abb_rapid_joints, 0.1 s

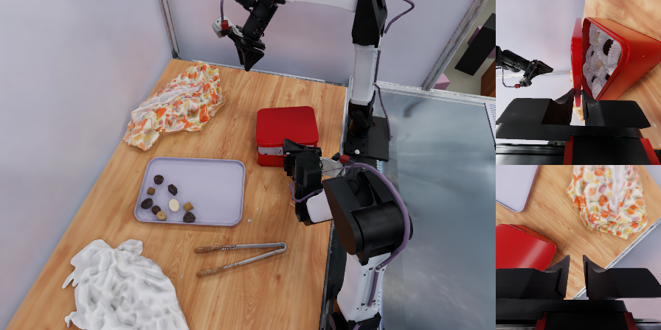R joints -13 102 97 -62 -27 -48, 398 -339 192, 44 37 -82, 65 -76 0, 28. L joints -62 111 39 59 17 88, 212 -131 100, 18 -96 -21, -14 19 -97, 14. Camera 192 428 817, 14 -54 -83, -97 -24 -1
T_ROB_R: MoveAbsJ [-12.8,102.0,97.4,-62.3,-27.1,-48.0], vmax, fine, tool0;
T_ROB_R: g_MoveTo 27.7;
T_ROB_L: MoveAbsJ [-62.5,110.8,38.5,59.1,16.8,88.2], vmax, fine, tool0;
T_ROB_L: g_MoveTo 13.9;

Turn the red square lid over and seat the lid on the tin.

T_ROB_R: g_MoveTo 28.0;
T_ROB_L: MoveAbsJ [-62.8,112.9,37.9,64.1,16.2,87.5], vmax, fine, tool0;
T_ROB_L: g_MoveTo 0.0;
